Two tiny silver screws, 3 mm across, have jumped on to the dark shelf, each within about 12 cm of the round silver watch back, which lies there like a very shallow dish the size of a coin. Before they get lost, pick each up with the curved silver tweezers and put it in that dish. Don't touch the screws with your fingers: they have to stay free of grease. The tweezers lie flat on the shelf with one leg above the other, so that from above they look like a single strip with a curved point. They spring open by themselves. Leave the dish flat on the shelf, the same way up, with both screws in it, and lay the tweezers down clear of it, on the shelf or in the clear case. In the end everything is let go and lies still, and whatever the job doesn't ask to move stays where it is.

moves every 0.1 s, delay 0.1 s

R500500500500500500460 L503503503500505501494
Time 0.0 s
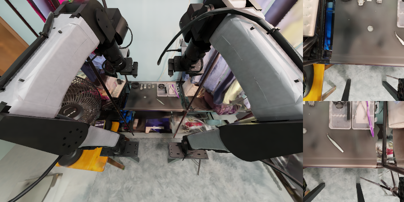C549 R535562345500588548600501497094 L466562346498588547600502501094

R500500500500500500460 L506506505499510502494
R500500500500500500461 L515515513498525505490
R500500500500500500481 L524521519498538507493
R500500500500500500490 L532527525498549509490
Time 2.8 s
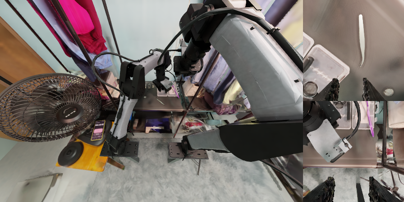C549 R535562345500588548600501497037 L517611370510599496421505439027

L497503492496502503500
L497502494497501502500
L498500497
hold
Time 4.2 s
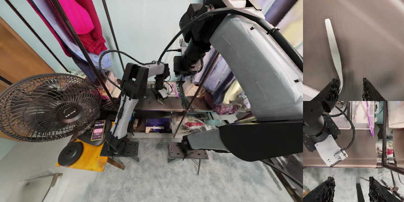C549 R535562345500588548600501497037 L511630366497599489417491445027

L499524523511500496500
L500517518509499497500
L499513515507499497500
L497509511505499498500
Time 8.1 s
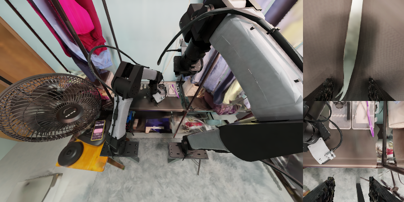C549 R535562345500588548600501497037 L502639369500600500417501444038

L500500497
L499500497
L499500498
L499500498
L500500497
L500500498
L500500498499500500462
L499500498499500500462
L500500498499500500484
hold
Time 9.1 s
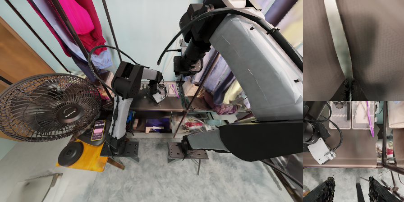C549 R535562345500588548600501497037 L502639369500600500417500444005

hold
hold
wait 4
L501492500
L501484500501499498496
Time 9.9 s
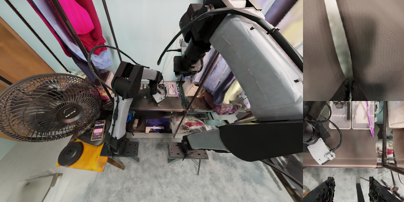C549 R535562345500588548600501497037 L502639368500600499417499444005

L500468501503492491496
L501452504506485483496
L501445506509477475496
L499444509512471469496
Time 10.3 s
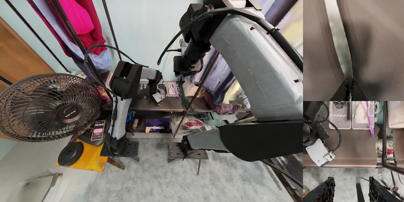C549 R535562345500588548600501497037 L501635366505600498420503440005

R497502504499497501500 L501454513514469466496
R495505508498494502500 L505464516514468465496
R487512518497485505500 L509469519515468464496
R480517527495477508500 L510468523517468463496
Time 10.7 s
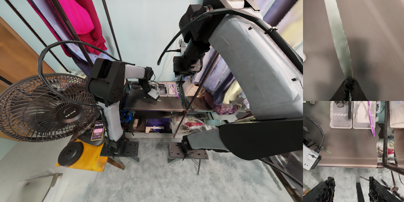C549 R534563345499588547600502500037 L497627364528596509444524420005

R474521534495470511500 L510464527519468462496
R469524537495465513500 L510460530520467462496
R468522536496463515500 L509458532521467461496
R467518535498462516500 L508457532522467461496
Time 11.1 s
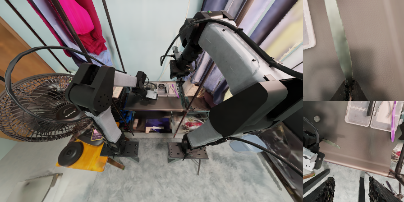C549 R529573354481592533597512522037 L497627363546585527480539410005

R467516534500462517500 L507455532523468461496
R468516532500462518500 L507452532524468460496
R468521529499462518500 L505448533524469462496
R469525526497462518500 L503444533525471464496
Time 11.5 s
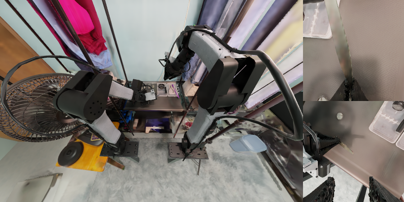C549 R523581364462590519585526547037 L497628363553571546515545412005

R465532516495465517500 L502442533524476471496
R462537508494469515500 L502444530523481476496
R461537496496478512500 L503450525520488482496
R459533491498486509500 L502458519517492487496
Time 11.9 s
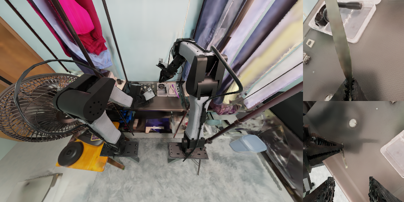C549 R514596375447585499560539570037 L496624367553553566547546425005

R461527490500492507500 L502464515514495491496
R466522495501495506500 L502469512512496493496
R475510500502498506500 L502472511512497494496
R482503502502500506500 L502472510512497494496
